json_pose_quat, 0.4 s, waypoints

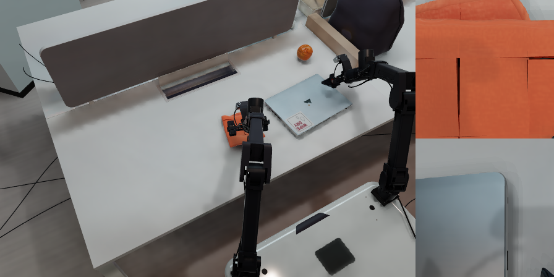R 524 -478 56, 66 26 -70, 11 -96 -26, 88. L 498 -9 22, 50 -17 -85, -31 -95 1, 88. Camera -157 526 1115, 51 -28 -82, -47 -88 1
{"right": {"position": [0.524, -0.478, 0.056], "rotation": [0.141, -0.923, -0.005, -0.357], "gripper": 0.088}, "left": {"position": [0.498, -0.009, 0.022], "rotation": [0.049, 0.949, -0.148, 0.274], "gripper": 0.088}}

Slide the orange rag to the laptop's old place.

{"right": {"position": [0.524, -0.478, 0.055], "rotation": [0.138, -0.922, -0.008, -0.361]}, "left": {"position": [0.501, -0.008, 0.050], "rotation": [0.037, 0.949, -0.137, 0.280]}}
